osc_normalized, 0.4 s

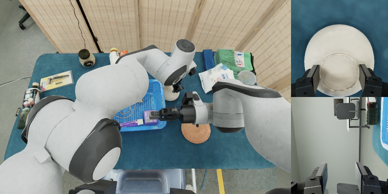R 395 -22 238, -14 99 0, 0 0 -100, 35. L 615 -110 76, 0 1 -100, -81 -59 0, 48. Camera 228 -14 834, 38 5 -92, 10 -99 -1

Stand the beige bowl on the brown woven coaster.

[-0.004, 0.000, 0.001, 0.000, 0.000, 0.005, 0.17, 0.012, -0.078, 0.252, 0.000, 0.000, 0.000, 0.82]
